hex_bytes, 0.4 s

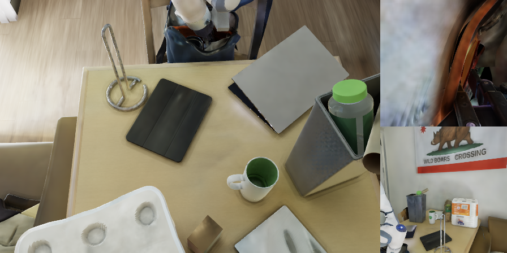R 90 1032 889, 37 92 15, 1 15 -99, 19. Camera 974, 0 89 46, 100 0 0

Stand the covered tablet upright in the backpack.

9457D33BE7D781D843B45
